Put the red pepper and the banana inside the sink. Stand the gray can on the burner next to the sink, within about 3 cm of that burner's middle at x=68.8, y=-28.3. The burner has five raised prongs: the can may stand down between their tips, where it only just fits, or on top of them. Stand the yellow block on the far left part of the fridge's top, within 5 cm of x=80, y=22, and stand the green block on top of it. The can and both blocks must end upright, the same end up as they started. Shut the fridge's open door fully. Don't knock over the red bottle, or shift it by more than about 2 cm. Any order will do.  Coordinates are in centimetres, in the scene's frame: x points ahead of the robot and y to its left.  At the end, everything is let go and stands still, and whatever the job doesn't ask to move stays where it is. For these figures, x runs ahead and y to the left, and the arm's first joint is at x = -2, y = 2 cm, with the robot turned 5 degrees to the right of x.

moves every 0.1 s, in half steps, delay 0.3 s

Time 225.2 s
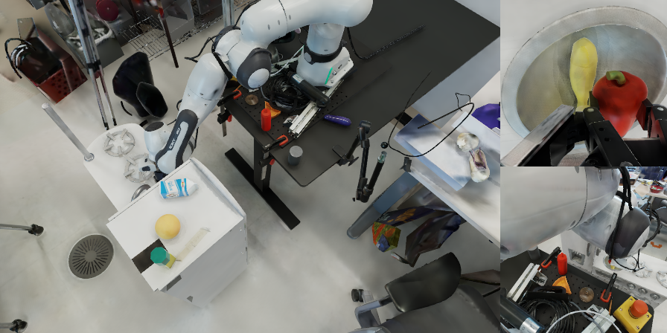C563 R416814371502591459581474447038e493677432

R517534522508498497508
R512524515
R505512507
hold
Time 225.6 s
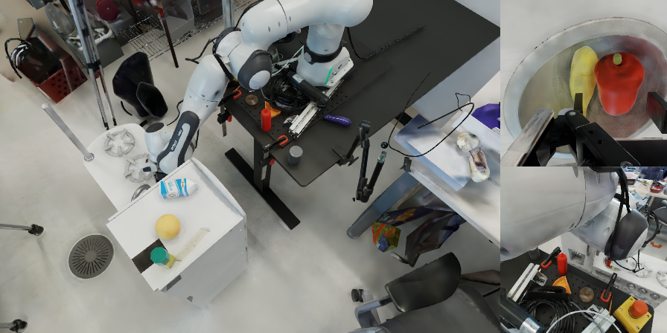C563 R417818374504592462581475447064e494678432

R496496499
R498494498
R500496498
hold
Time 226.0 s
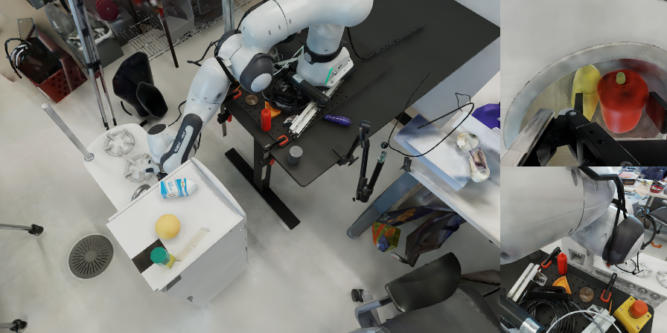C563 R418820375504593463581475447064e494681432

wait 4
R501474510
R501450520
R507406535502496500500
R511366549500494502500
R536334554503480504500
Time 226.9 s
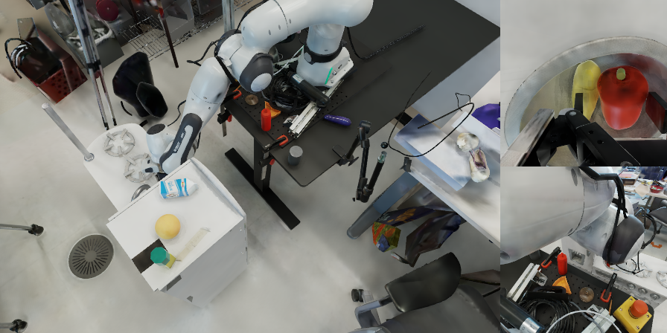C563 R418819375504593463581475447064e493677432

R562314558505466505500
R604314565510456503500
R650334579516450500500
R688360593522448495507
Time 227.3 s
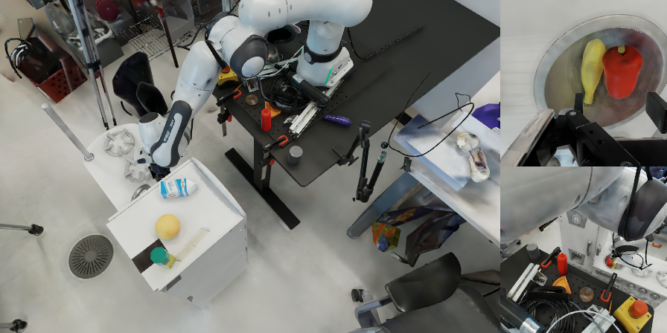C563 R410798378501593463586480452064e489657433

R706376605524448495507
R704378605524450495505
R683362598520450499500
R650338579517450506500
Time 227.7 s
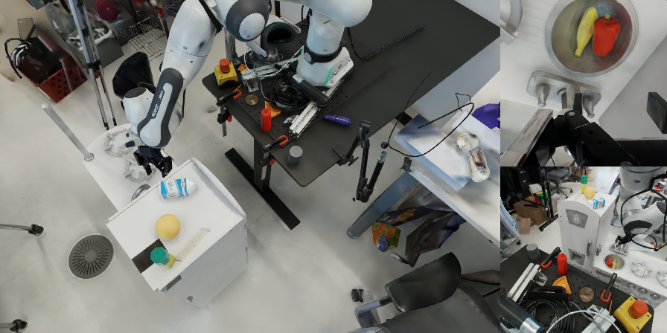C563 R417770381504594467595486472071e490627434

R625318558514450510500
R621312540512448513500
R625314527510446513500
R635324514501440510500
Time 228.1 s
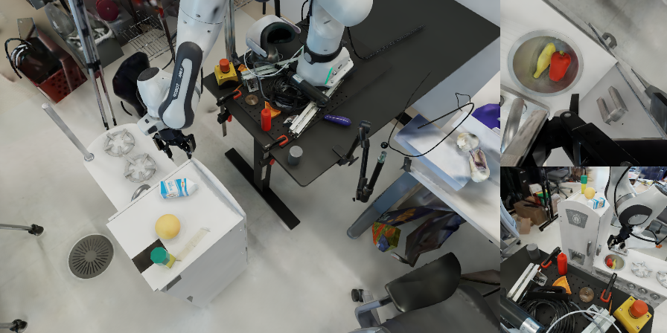C563 R437756391511597477599486490071e499605437

R640334503495438507500
R648352488486434502500
R650366474480432499500
R658388460476432499500
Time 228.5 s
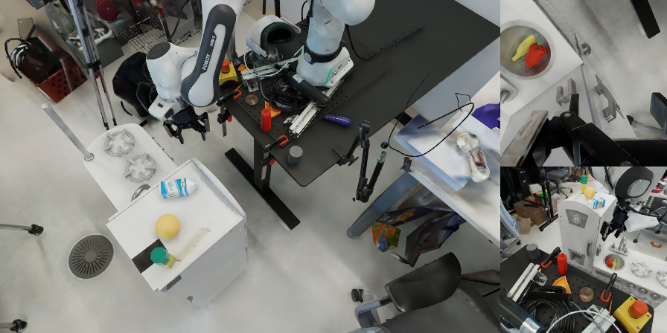C563 R453732394513598484598490515071e517585442

R663406452474436500500
R671432451476434499500
R676452456476432499500
R675480466480426501500
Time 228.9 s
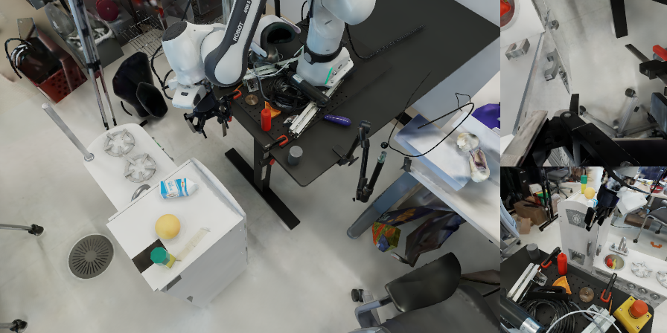C563 R475715390521596482589489545071e534573450

R674500474480422501500
R669522483482420502500
R664538488482422502500
R646544490482428502500
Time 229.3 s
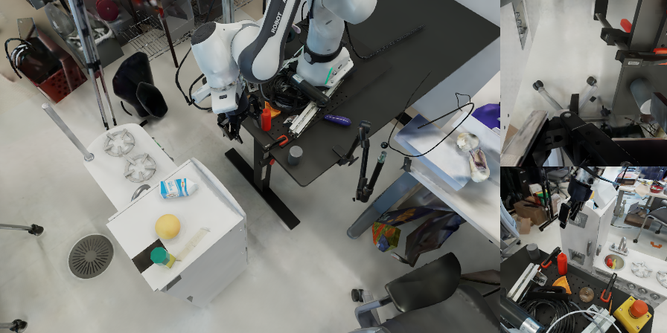C563 R501710384530594484568491573071e546569454

R626548489482436504500
R587552484483452506500
R556558482485464506500
R524554481487478506500
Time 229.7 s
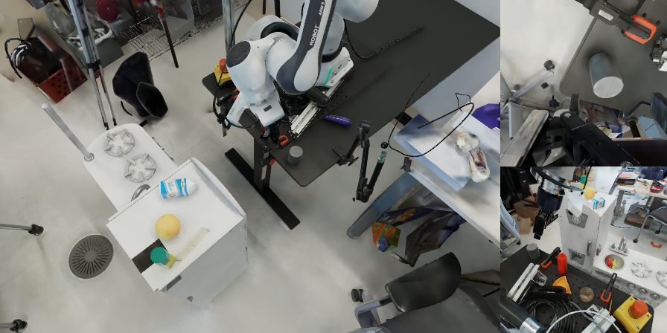C563 R530717384538592494533493594071e550569452

R503548479489486506500
R493536477490492503500
R491526475490494503500
R490514469488496504500
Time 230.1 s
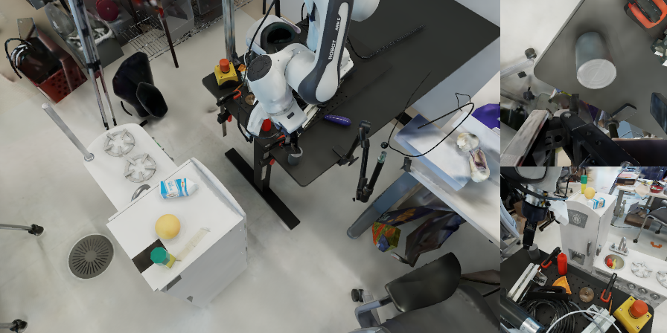C563 R539725385539592497520495598071e549570448

R487506467489496506500
R487500467489498506500
R488498469489498506500
R490498469489496506500
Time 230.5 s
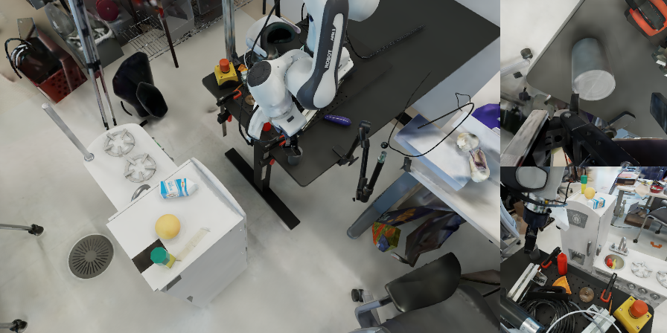C563 R539728386539592497519495598071e547571445

R490498469491496505500
R493498475493496505500
R496500482
R499502492
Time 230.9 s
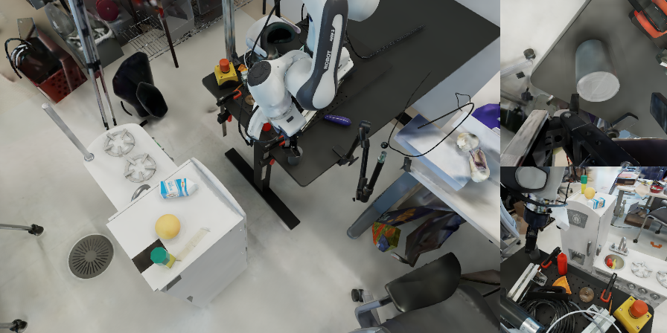C563 R538728384538592495518498598071e547572444

hold
hold
hold
hold
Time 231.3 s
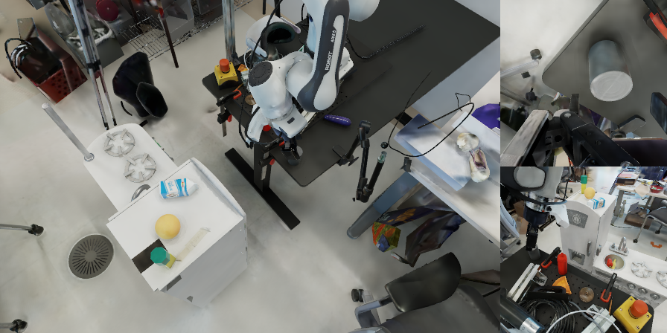C563 R537728382537593493517500599071e546572444

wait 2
R498510500
R498522498
R498534498
R500542498
R502544498
R502544498
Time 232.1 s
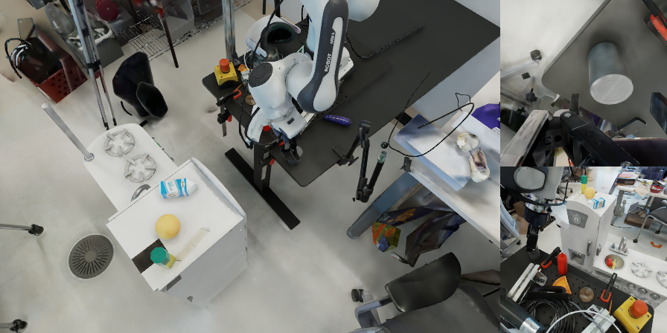C563 R537730382536593493517500599071e545573442

R502530498
R501518496
R499508496
R499502496
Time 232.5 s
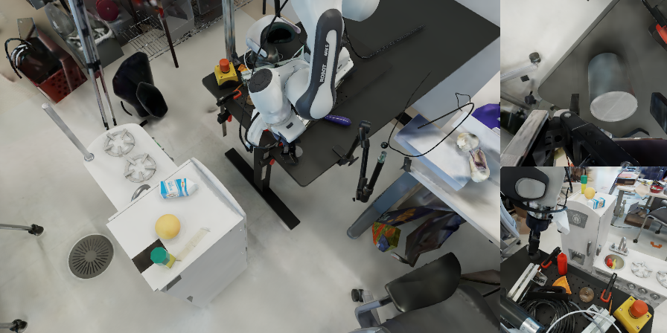C563 R537736382536593494517500599071e542575438

hold
hold
hold
hold
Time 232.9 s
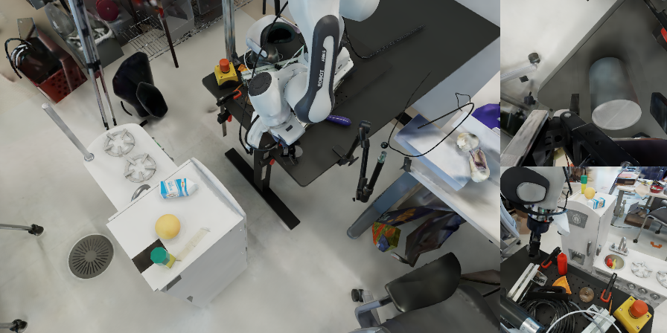C563 R537737382537593494517500599071e540576436

R500500500500500498460
R500500500500500498460
R500500500500502498460
R500500500500502500460
R500500502500500500460
R500500502500500500460
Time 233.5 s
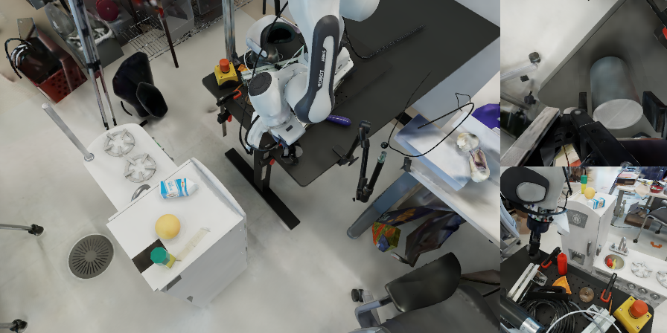C563 R537737382537593494517500599052e540576436

R500500502500500500460
R498500502500500500460
hold
hold
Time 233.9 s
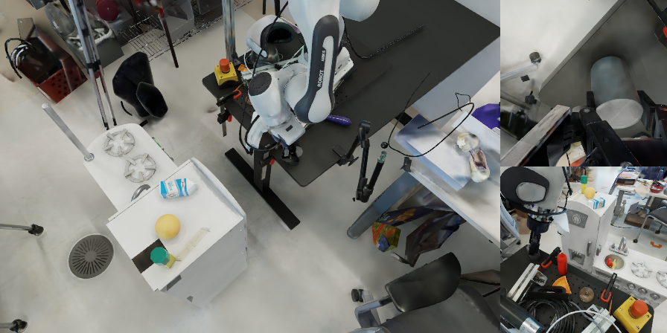C563 R537737382537593493517500598044e540576436

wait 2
R498472502
R496446503
R458416504502516500490
R422390507504532499490
R379384512506552497490
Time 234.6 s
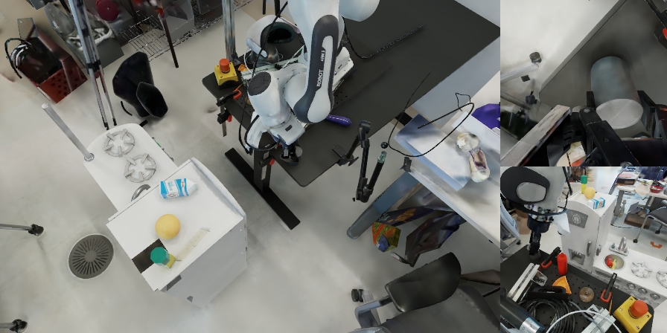C563 R537736381537593493517501598044e541575438

R353386516506562497490
R339404520508572497490
R336422522509576495490
R336452526514580496490
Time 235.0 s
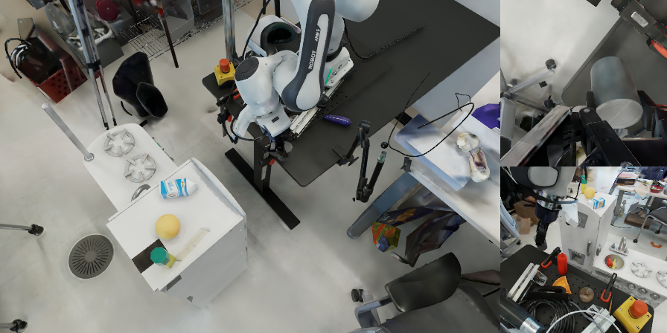C563 R524725380534593487533501594044e544572445

R335478531516580496490
R335508535520578495490
R333534537524574495490
R332562539526572496490
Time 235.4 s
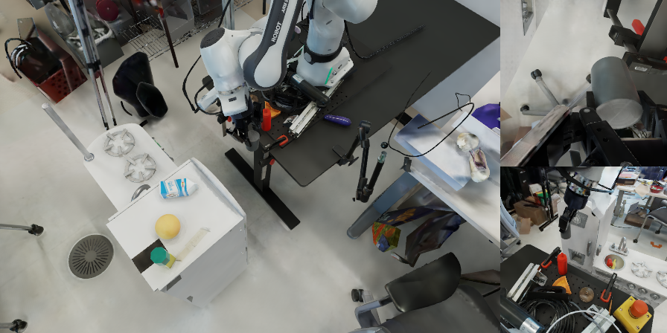C563 R495714384525594476570499571044e542571452

R330582541526572498490
R332596539528574500490
R332602539528576500490
R331606533526576500490
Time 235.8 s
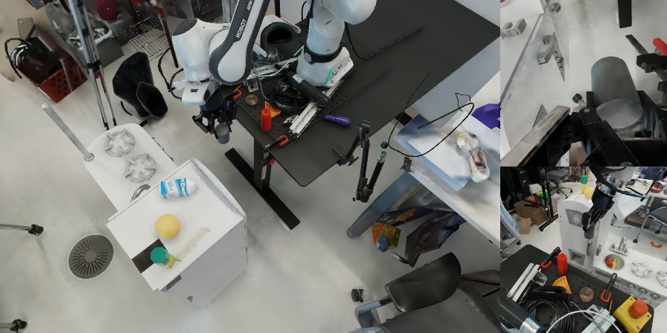C563 R474718390519595476589494544044e534574450

R331608531523574503490
R330612525513572506490
R330614523505570509490
R331616517498570512490
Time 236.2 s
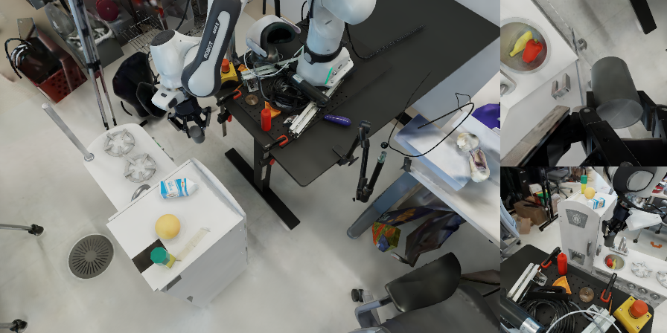C563 R451731397511598481599490507044e519584442

R331618517492568513490
R332620511490568514490
R333622505488568514490
R333624501488568514490
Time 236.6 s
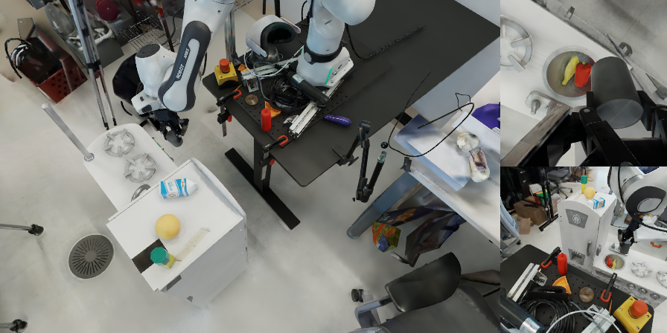C563 R427746402500598481596495473044e504599436

R332624497488570516490
R336626494488568516490
R342626493488564516490
R366624494490554515490
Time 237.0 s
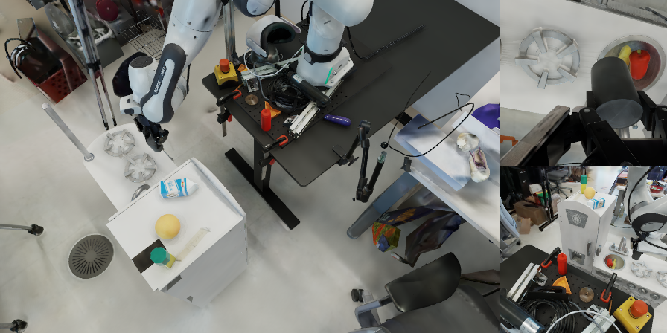C563 R402764406485597479579499439044e492621435

R386620493492544515490
R420604489493528511490
R444588485497516508490
R463564483499508506490
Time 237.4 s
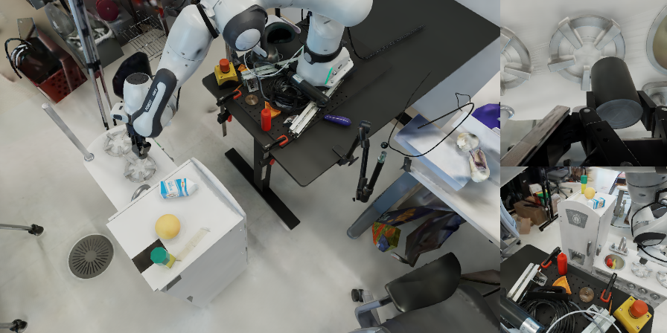C563 R384781408474594480559499419044e486645435

R473546481499504504490
R481532482
R488524484
R492520489
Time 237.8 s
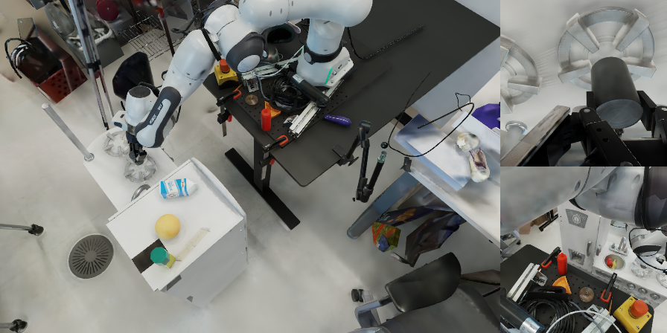C563 R379792408470593480553499415044e487661435

R495516491
R497512492
R499508492
R501506492
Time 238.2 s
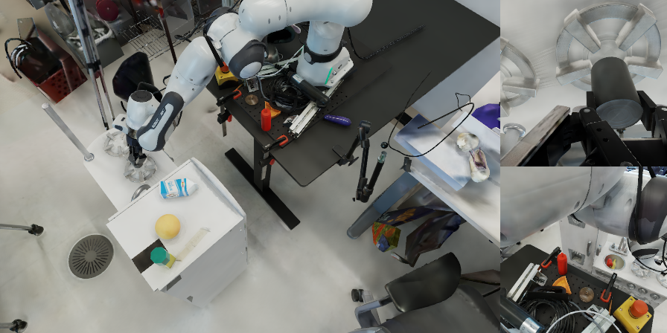C563 R378796407468592480552499415044e488668436

R501504494
R503504494
R503504495
R503502495
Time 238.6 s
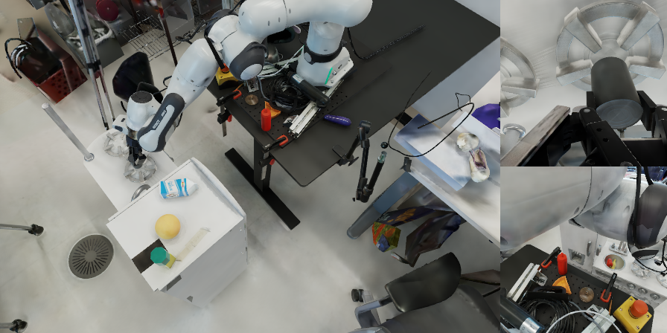C563 R377796407468592480552499415044e488670437

R504502497
hold
hold
hold
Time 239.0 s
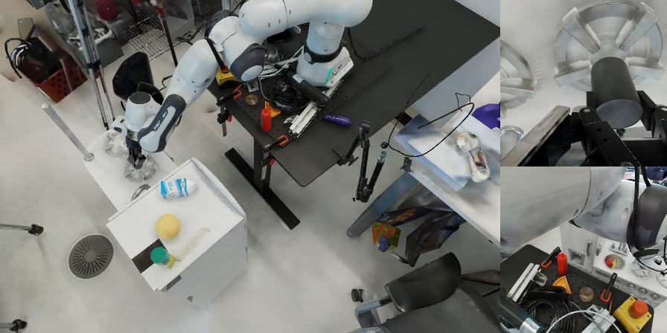C563 R377797406469593480553499415044e488670437

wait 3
R500498500
R498498498
R498504498
R498510498
R498512498
R498516498
R498520498
R496516499
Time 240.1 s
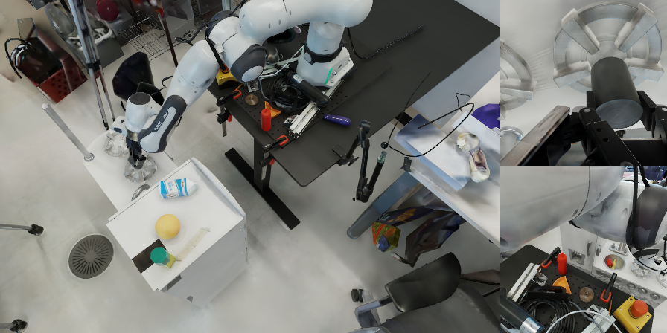C563 R377797406469593480553500415044e489671437

R496518499
R494518499
R494516497
R494516499
